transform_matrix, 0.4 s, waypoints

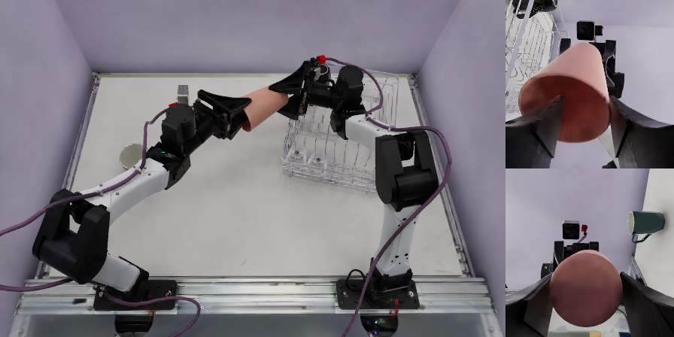R 444 -44 260, 26 96 0, -2 1 -100, 67. L 388 33 280, 79 -59 -12, 10 -8 99, 49. Camera -165 16 968, 49 -1 -87, 0 -100 1
right matrix: 0.965 -0.023 0.263 0.444 -0.263 0.011 0.965 -0.044 -0.025 -1.000 0.005 0.260; gripper: 0.067
left matrix: 0.600 0.097 0.794 0.388 0.800 -0.077 -0.595 0.033 0.003 0.992 -0.124 0.280; gripper: 0.049

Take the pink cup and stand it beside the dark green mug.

right matrix: 0.964 -0.020 0.265 0.444 -0.265 0.008 0.964 -0.044 -0.022 -1.000 0.003 0.260; gripper: 0.026
left matrix: 0.605 0.060 0.794 0.392 0.796 -0.064 -0.601 0.030 0.015 0.996 -0.087 0.303; gripper: 0.050
